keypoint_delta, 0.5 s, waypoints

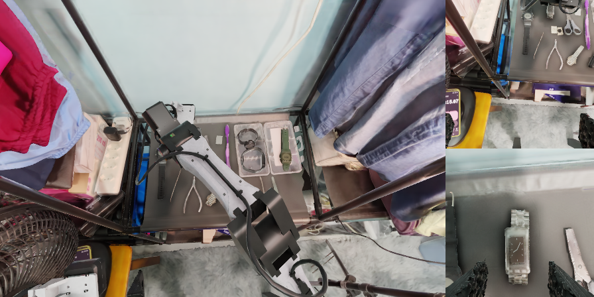R -108 690 350, -2 85 53, 100 3 -2, 47. L -176 454 -23, -8 73 68, 99 0 12, 94. Camera 754, 0 91 41, 100 0 0

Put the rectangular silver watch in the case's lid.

R497534511505506492496503495 L500500500500500500500499500
